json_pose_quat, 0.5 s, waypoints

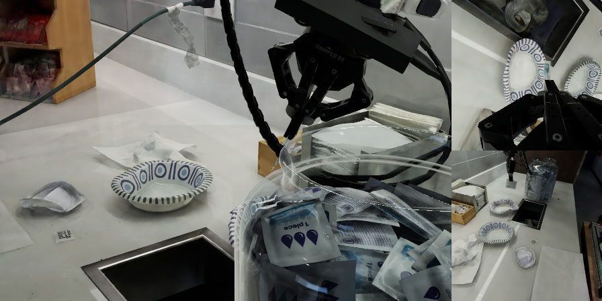R 635 -46 181, -20 34 -92, -56 73 39, 0. Camera 228 -569 406, 48 80 -36, 86 -52 0
{"arm": {"position": [0.635, -0.046, 0.181], "rotation": [0.042, 0.308, -0.930, -0.198], "gripper": 0.000}}

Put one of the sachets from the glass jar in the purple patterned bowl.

{"arm": {"position": [0.657, -0.011, 0.121], "rotation": [0.074, 0.295, -0.926, -0.224]}}
